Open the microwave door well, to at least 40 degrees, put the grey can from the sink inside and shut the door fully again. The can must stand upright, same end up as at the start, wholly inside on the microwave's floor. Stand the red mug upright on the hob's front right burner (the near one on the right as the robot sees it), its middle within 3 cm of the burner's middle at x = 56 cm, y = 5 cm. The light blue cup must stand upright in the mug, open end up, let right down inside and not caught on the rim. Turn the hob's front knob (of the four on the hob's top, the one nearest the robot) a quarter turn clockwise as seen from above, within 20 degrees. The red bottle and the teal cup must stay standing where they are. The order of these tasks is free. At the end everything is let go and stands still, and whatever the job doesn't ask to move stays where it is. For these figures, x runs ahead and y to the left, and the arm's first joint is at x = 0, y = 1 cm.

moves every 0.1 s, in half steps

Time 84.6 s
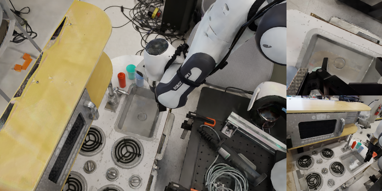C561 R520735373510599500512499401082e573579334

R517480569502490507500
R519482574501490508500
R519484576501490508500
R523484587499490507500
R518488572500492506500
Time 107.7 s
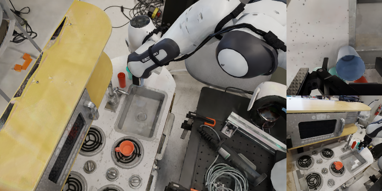C561 R500746406502600498468499405081e565607345

R488512511503500505500
R492512509
R494510508
R496506505
R497502503
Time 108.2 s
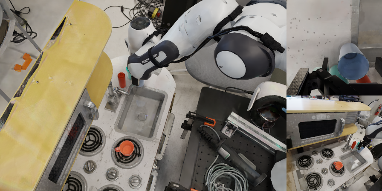C561 R498748408500600500468500405081e565609345

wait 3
R503498497
R501498496
R501498496
R501498496
R503498497
R503498497
R503498497
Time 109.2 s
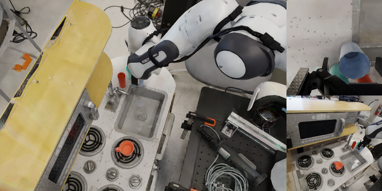C561 R498748408500600500468500405081e565609346

R503498497500498500460
R503498497500498500460
R503498497500500500460
R503498497500500500460
R503498497500500500460
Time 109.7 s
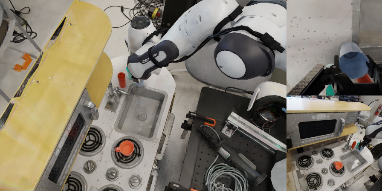C561 R498748408500600500468500405048e565609346

R503498497500500500460
R503498497500500500460
R503498497500500500460
R503498497
R503498497
hold
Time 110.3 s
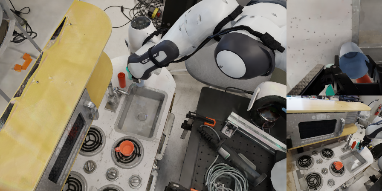C561 R498748408500600500468500405048e565608345

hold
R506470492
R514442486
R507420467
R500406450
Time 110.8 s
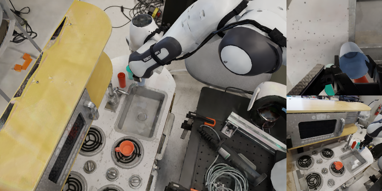C561 R499742406500600500469500405045e566603344

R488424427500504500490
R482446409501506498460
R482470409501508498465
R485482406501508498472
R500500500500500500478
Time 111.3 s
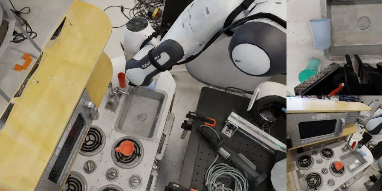C561 R496734390500600499469499405007e566592337

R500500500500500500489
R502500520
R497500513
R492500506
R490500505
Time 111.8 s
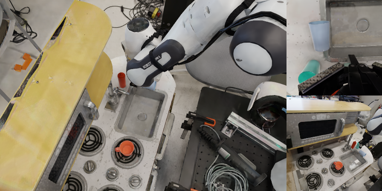C561 R497734391500600498469498405000e566591337

R492500506
R494500508
R494500508
R495502506
R496504505
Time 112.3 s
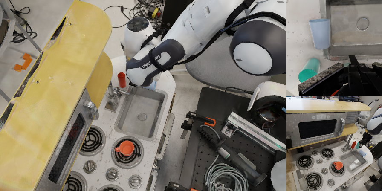C561 R496733391499600499469499405000e566591337

R499504504
R500506503
R500506503
R502506501
R500504500
hold
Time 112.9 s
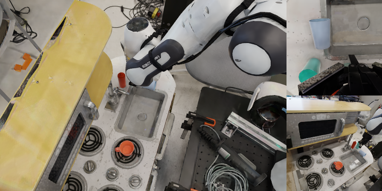C561 R496734391499600499469499405000e566592337

hold
hold
hold
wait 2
R517506511504500511540
R533512523508498522540
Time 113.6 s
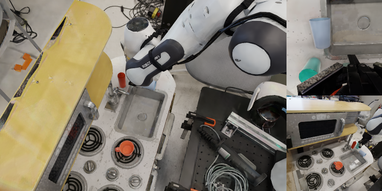C561 R495734392498600499469499405008e567592339

R547516534511498533540
R560520535513498537540
R562516529513498537540
R554510522513498534540
R544506513511498530532
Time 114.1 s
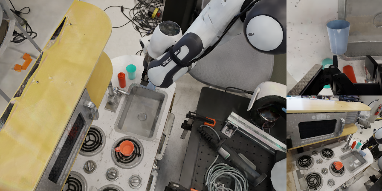C561 R504738400477597506470499405057e577592348

R530500505509498521522
R523500501509498518513
R517500501508498515500
R517500501508496515500
R523504504508496515500
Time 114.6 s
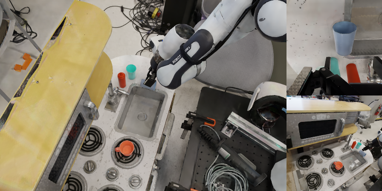C561 R507738402468594508470498404074e584594354

R526504506510498513500
R527506505510498513500
R523506501508498512500
R517502496506498508500
R512500495506498505500
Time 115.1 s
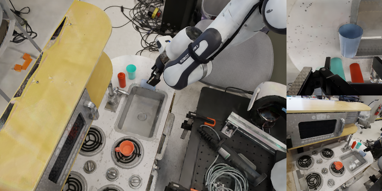C561 R510740404462592510471498404074e590597359

R509498492506498502500
R508498491506498502500
R508498491
R509498492
R509500492
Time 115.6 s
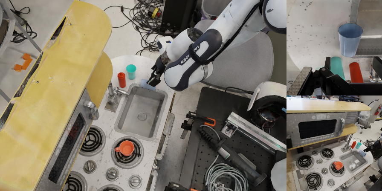C561 R509739404461591511471499404074e590597359

R510500495
R507498498
R506498502
R505498504
R505498504
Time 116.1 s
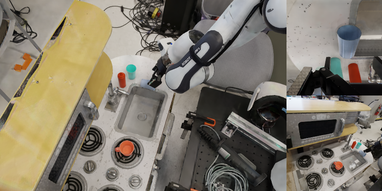C561 R510740403460591512472500404074e590597359

R503498503
hold
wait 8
R500526500497498497500
R500546500
R499560502498498496500
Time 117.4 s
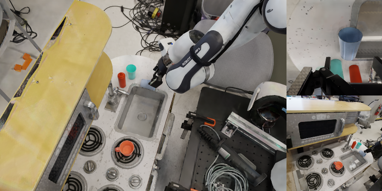C561 R512741403461591512472500404074e590597359

R493556502
R490556505
R486552507
R488550508
R488548511
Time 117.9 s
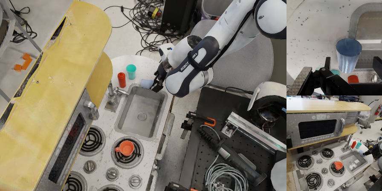C561 R513747401463592510472500404074e588601360

R488544511
R488542511
R485540511
R485538511
R485534511
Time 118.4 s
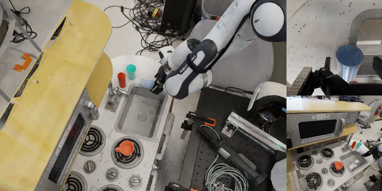C561 R513752401464593510472499404074e587605360

R485528511
R485524511
R485520511
R485518511
R485518511
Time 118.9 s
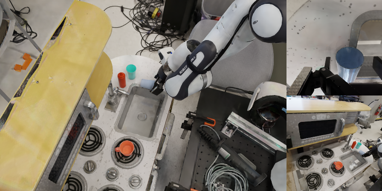C561 R513753401464593510472499404074e587606361

R485518511
R487518510
R491514508
R493508505
R497502503
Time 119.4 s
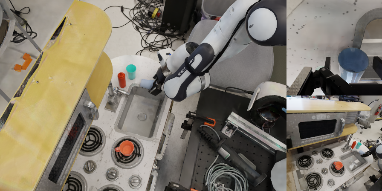C561 R512756402462592511472500404074e587609361

hold
R501494498
R501494498
R503494497
R503494497
R503494497
R503494497
R503494497
R503494497
R505494497497500500488
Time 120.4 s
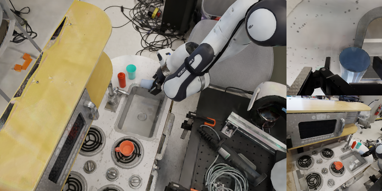C561 R511755403462592512473501404073e587610362

R508494494497500500488
R509494492497500500460
R508496491498500499460
R505498491498500499460
R502498491498498499460
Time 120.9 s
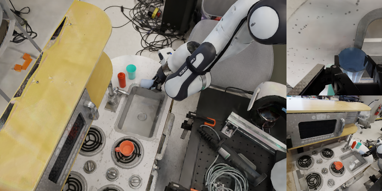C561 R512755403461592511472500404047e588609362

R502498494498500499460
R502498494498500499460
R501498496498500499460
R501500496
hold
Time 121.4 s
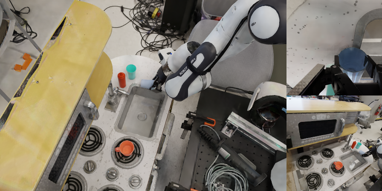C561 R512755402462592511473500404047e588608362

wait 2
R504478495498502499490
R509456489494504498490
R511434483485514493490
R514418478473524488490
R507418470468530486490
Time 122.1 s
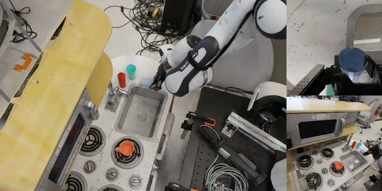C561 R513747400465593507467494406047e588601360

R497422463463534485490
R484440450463536485490
R475456443462536483490
R473470436462536483490
R475478437464538483490
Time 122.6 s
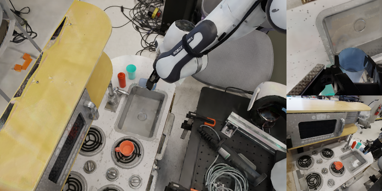C561 R510737390474596490447477419047e587589353

R475482445464538483490
R474484450464538483490
R472484453464538483490
R469484453463538485490
R467482452465538486490
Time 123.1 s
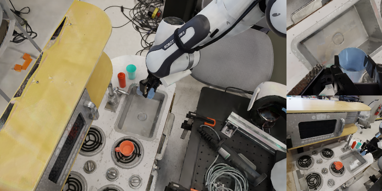C561 R507733378480594473428467439047e583586349

R465482452465538486490
R463482451465538486490
R462482449463538485490
R460480448462538486490
R459480447462538486490
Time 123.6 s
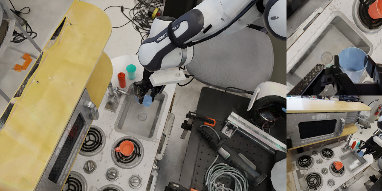C561 R504730367482588456413465464047e582586347

R459482447462538486490
R456482447462538486490
R452484442461538488490
R448486438461538488490
R448490435461538488490
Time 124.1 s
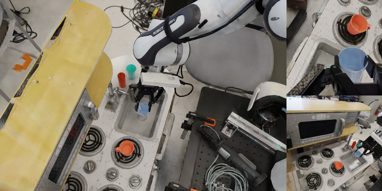C561 R501725354480579442405470492047e581586347

R446494434461540488490
R446500434461540488490
R447504432461540488490
R449508431461540488490
R451510428459540486490
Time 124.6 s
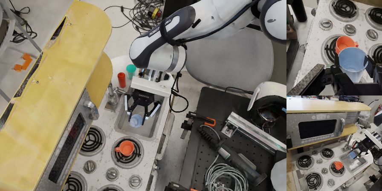C561 R494723341473567431404480519047e580588348

R456512429461538488490
R459514437462536489490
R465514452468530491490
R468512463474526494490
R470512470478522495490
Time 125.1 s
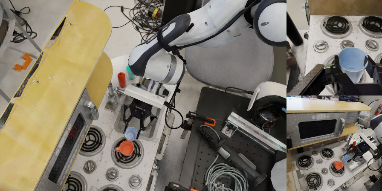C561 R490725329466556425407492537047e578592349

R471510476483520496490
R473510480484518497490
R474510484487516497490
R475510487488516498490
R476512488488516498490
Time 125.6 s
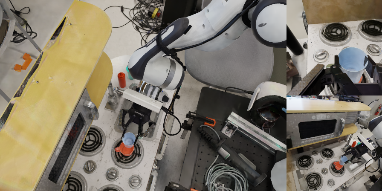C561 R489725324463551423409498542047e578594350

R476512488490516499490
R478514492491514498490
R479514498494512500490
R481512505497512500490
R481512507497512500490
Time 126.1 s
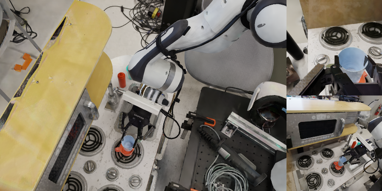C561 R488725322461549422410500544047e577595350

R479512509497510500490
R482512509499510502490
R482512509499508502490
R486510507499506502490
R488506505
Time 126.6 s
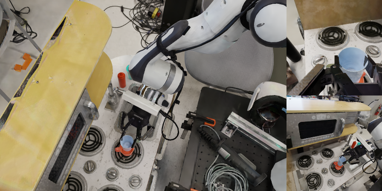C561 R487726322458548423412501548047e578596351

R490504505
R493502505
R496500502
hold
hold
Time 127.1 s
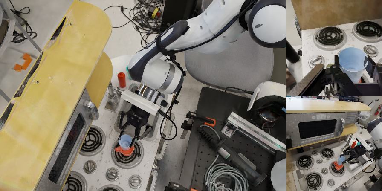C561 R485727323457548423413500549047e577597351

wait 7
R502510501497498497490
R498520506494498495490
R496532507492498494490
R496542507489498491490
R499546504491498492490
R500544503494498492490
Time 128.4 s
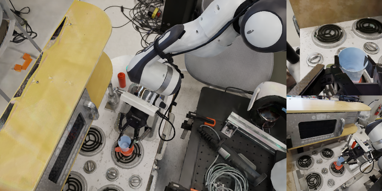C561 R484732323457547423413502550047e576602352

R502534501495498493490
R503528503495496493490
R505524504497496495490
R506522505497496495490
R509520502497496495490
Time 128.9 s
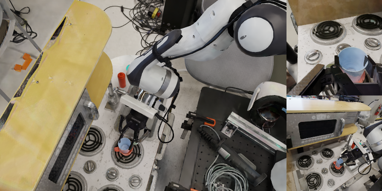C561 R484736323457546423414503550047e574606353

R510520501498496496490
R513520500498494496490
R514518499498494496490
R513514500498494496490
R510510501500494497490
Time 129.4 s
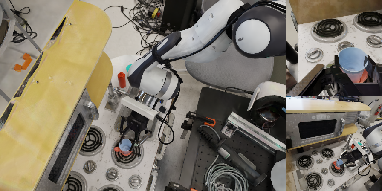C561 R485739323457546422414504550047e574608353

R509508502
R509506502
R509506502
R509506502
R509504502
R504502501
